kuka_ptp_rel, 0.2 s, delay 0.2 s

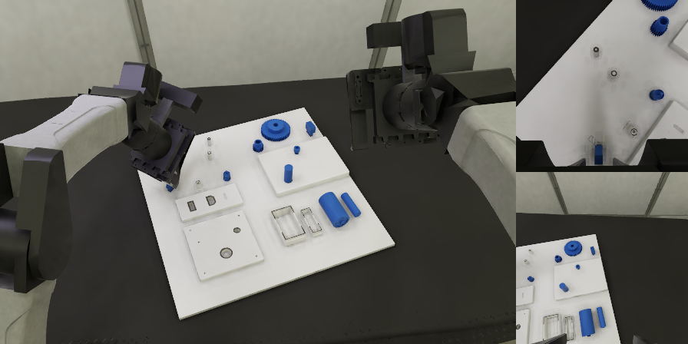R joints -1 73 72 -41 0 1, 339 -256 225, 75 -1 -67, -3 -100 -1, 74. L joints -19 129 105 -39 10 18, 477 72 39, 37 -31 -87, -64 -77 0, 31. Camera -121 -5 711, 66 -10 -75, -16 -99 -1

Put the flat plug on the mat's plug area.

L: PTP_REL {A1 0.00, A2 0.11, A3 0.23, A4 -0.10, A5 -0.01, A6 0.00}
L: GRIP(31.0)
